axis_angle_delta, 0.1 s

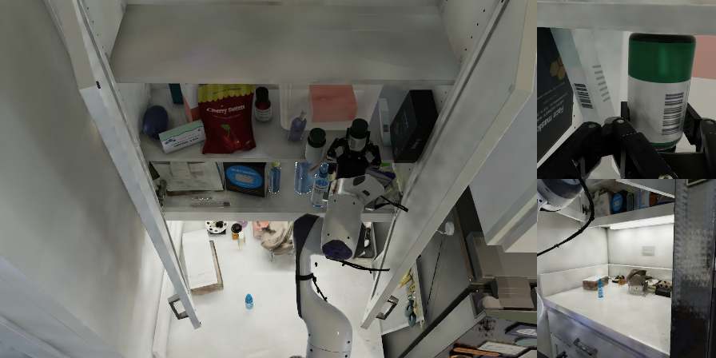R 672 -195 858, 93 -37 5, 37 93 -1, 49. Camera -41 146 1744, 56 -8 -83, -13 -99 1

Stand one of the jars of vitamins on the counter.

position: -0.6 0.2 0.5; rotation: 0.96 -0.26 -0.08 0.3; gripper: 0.9
